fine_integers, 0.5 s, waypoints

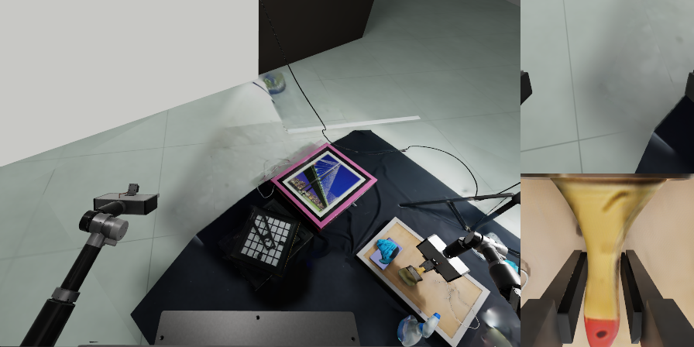R 479 -684 72, 0 0 -100, 91 42 0, 17. L 634 408 362, 72 1 -70, -2 -100 -3, 82. Base. Camera 147 0 1107, 62 0 -78, 0 -100 1
47923,-68430,7180,16822,26481,-20,1711,63429,40800,36228,-28734,496,-12092,8200,0,0,0

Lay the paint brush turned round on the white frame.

47899,-68502,5471,16798,26482,-18,0,63420,40818,36231,-28733,466,-12071,8200,-5,1,5
